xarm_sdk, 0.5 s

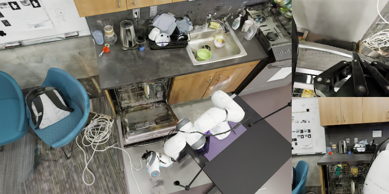R 174 561 -344, 61 -24 -76, 24 96 -11, 0. Camera -90 767 1436, 36 -27 -89, -60 -80 0
arm.set_servo_cartesian([173.8, 560.8, -343.9, -171.7, 40.2, 171.4])
arm.set_gripper_position(1)

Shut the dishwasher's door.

arm.set_servo_cartesian([163.4, 546.5, -357.4, -169.9, 42.2, 171.7])
arm.set_gripper_position(3)
